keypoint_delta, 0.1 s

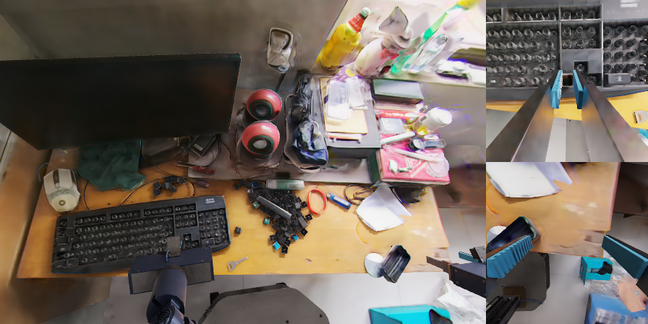R 628 656 -9, -2 96 29, 99 -1 11, 91. L -80 703 22, -6 91 40, 99 1 14, 14. Camera 735, 11 93 34, 99 -12 0

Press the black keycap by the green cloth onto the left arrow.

R500500500 L501504500485500497514500502
